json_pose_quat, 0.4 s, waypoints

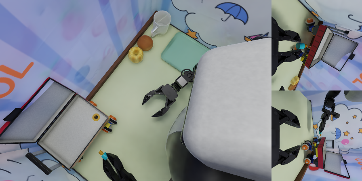R 189 2 99, 28 95 -17, 96 -28 0, 69. L 220 281 131, 92 -22 -33, -5 -89 44, 25. Camera 200 85 871, 12 -17 -98, -82 -58 0
{"right": {"position": [0.189, 0.002, 0.099], "rotation": [0.388, -0.612, -0.457, -0.516], "gripper": 0.069}, "left": {"position": [0.220, 0.281, 0.131], "rotation": [0.205, 0.808, 0.105, 0.543], "gripper": 0.025}}

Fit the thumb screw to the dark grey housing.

{"right": {"gripper": 0.070}, "left": {"position": [0.264, 0.184, 0.220], "rotation": [0.390, 0.740, 0.250, 0.487], "gripper": 0.010}}
